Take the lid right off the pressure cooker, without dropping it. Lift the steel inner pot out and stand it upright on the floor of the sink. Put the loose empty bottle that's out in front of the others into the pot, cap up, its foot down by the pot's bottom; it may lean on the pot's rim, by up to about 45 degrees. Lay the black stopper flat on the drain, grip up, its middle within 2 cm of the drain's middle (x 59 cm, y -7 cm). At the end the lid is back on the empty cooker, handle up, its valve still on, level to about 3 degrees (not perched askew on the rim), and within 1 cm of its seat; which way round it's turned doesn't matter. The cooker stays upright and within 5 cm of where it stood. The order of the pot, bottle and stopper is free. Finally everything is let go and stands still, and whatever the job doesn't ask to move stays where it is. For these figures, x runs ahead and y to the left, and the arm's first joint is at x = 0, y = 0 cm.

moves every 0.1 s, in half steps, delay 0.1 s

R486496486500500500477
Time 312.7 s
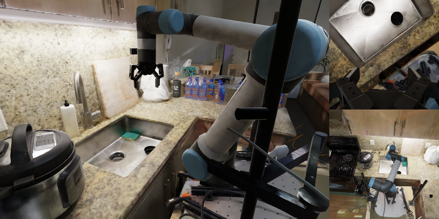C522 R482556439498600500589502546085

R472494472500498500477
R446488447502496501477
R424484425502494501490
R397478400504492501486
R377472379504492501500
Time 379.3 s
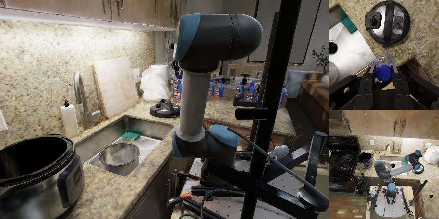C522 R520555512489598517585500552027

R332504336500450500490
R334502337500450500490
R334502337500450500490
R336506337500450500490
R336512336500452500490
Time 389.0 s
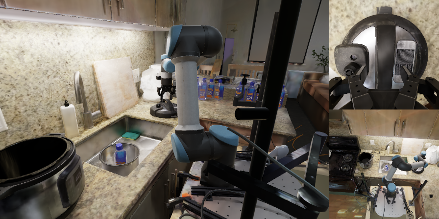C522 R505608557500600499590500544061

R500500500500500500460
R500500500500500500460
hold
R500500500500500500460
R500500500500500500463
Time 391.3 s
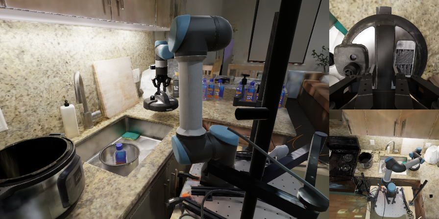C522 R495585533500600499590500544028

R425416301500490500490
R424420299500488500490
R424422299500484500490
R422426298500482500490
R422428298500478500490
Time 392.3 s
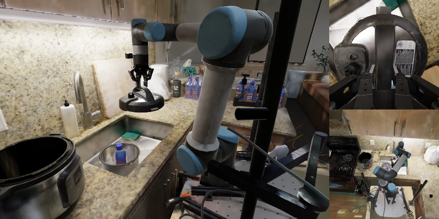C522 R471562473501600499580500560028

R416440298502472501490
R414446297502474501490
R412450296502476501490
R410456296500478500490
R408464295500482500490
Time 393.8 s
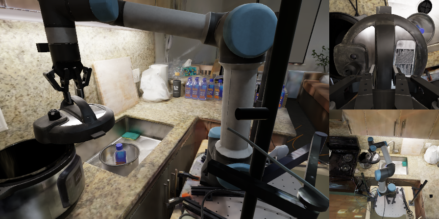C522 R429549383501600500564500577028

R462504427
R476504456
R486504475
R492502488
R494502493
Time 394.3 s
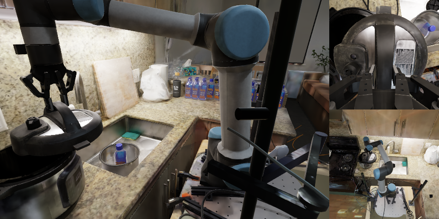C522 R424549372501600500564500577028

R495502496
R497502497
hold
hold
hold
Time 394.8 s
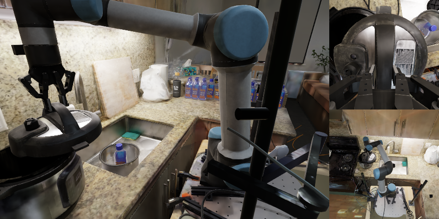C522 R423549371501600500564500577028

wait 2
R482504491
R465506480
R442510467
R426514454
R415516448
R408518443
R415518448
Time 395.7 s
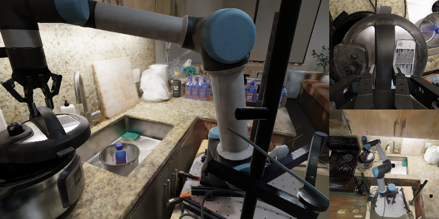C522 R416551367500600500564500577028

R424520451
R444522463
R463524475
R478526485
R488528491
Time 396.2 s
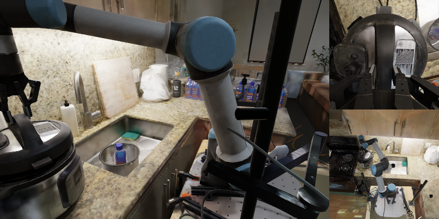C522 R404554360500600500564500577028

R495530496
R498532499
R500536500
R500536500
R502528501
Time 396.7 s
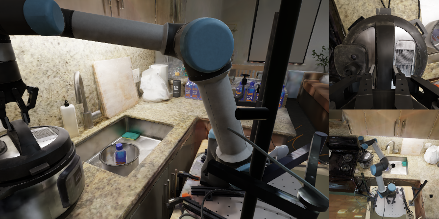C522 R403558359500600500564500577028

R502520501
R504510501
R504508501
R504506501
R502506501
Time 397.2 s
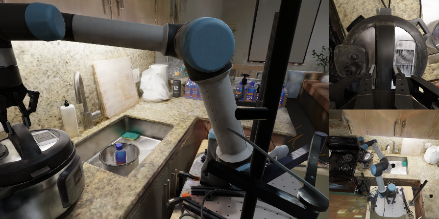C522 R403560359500600500564500577028

R502506501
R502506501
R502506501
R501506503
R501506503
R501504503
R501504503
R501504503
R501504503
R501504503
R501504503501500498534
R501504503501500498534
R501504503501500498534
R501504503501500498534
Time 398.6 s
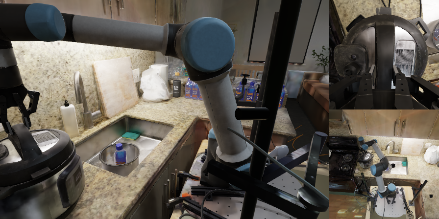C522 R403561359500600500564500577028

R501480503501500498532
R502456501501500498517
R522434504501500498525
R541418505500500500524
R570416508500500500524
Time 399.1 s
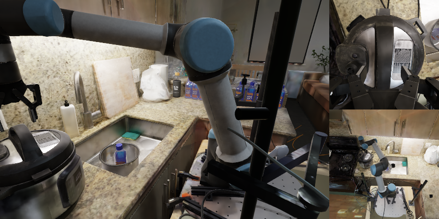C522 R403558359501600500564499577061

R595414509499500502524
R595426509499500502515
R591438509
R566456506
R543470504
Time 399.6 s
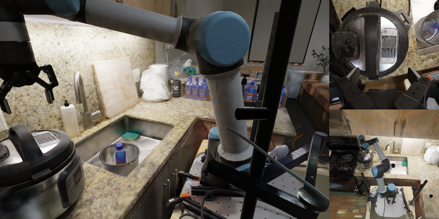C522 R415547360502600500564499577085

R525482501
R515488499
R509492499
R507492498
R504494500
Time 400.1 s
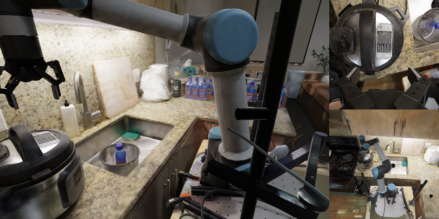C522 R419544361501600500564499577085

R503496499
hold
hold
hold
hold
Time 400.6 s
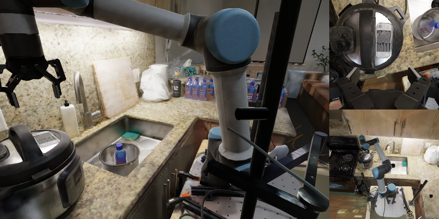C522 R420544361501600500564499577085

hold
hold
hold
hold
hold
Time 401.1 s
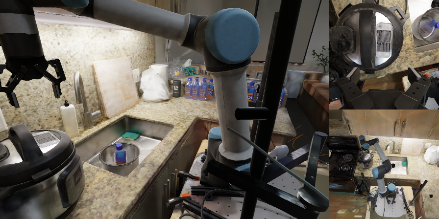C522 R420544361501600500564499577085

hold
hold
hold
hold
hold
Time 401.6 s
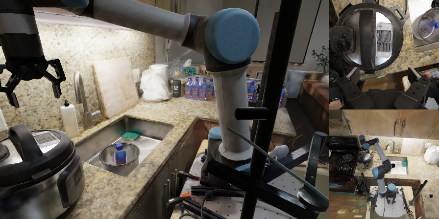C522 R420544361501600500564499577085

done
